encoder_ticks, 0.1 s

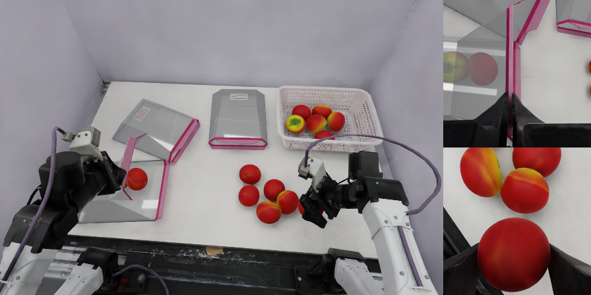R joints -8 51 41 -61 -34 -56, 171 -255 120, 35 52 -78, 81 -58 -3, 69. L joints -11 34 46 -42 -2 -19, 220 252 232, 86 -14 -49, -1 -97 26, 3. Camera -129 -27 838, 57 3 -82, 1 -100 -3
1958,2623,2513,1352,1658,1408,69,1918,2430,2574,1572,2022,1834,3

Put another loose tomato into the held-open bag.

1954,2623,2513,1351,1656,1406,35,1926,2427,2572,1573,2025,1840,0
